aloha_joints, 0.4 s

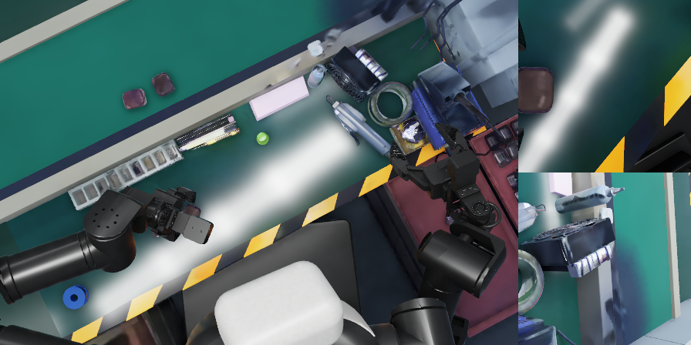R joints 19 -7 -27 -153 19 70 60, 377 -337 208, 78 22 -58, 27 -96 0, 92. L joints -80 71 -110 -141 2 39 -56, 248 176 84, -12 -21 -97, -87 49 0, 63. Camera 263 4 1422, 5 -1 -100, -11 -99 0
[-1.392, 1.233, -1.927, -2.455, 0.040, 0.675, -0.971, 0.68, 0.324, -0.115, -0.480, -2.666, 0.331, 1.217, 1.052, 1.00]

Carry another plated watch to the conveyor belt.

[-1.352, 1.196, -1.951, -2.396, 0.025, 0.652, -0.926, 0.69, 0.324, -0.115, -0.480, -2.666, 0.331, 1.217, 1.052, 1.00]
